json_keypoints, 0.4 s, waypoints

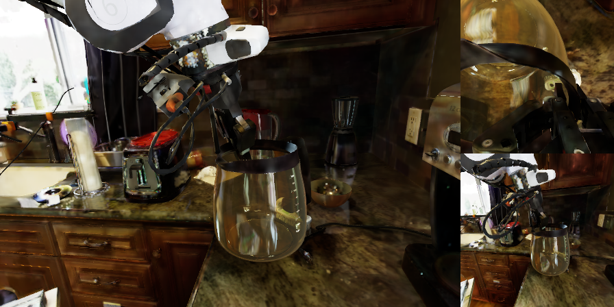R 473 -53 245, 36 12 -93, 13 98 17, 11. Camera 232 -404 369, 50 82 -27, 84 -54 -6
{"arm": {"points": [429.5, -66.5, 356.5, 470.7, -67.6, 242.7, 474.5, -37.6, 248.0]}}

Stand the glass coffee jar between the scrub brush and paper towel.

{"arm": {"points": [525.1, 28.4, 355.8, 565.9, 40.1, 243.1, 564.8, 59.9, 246.6]}}
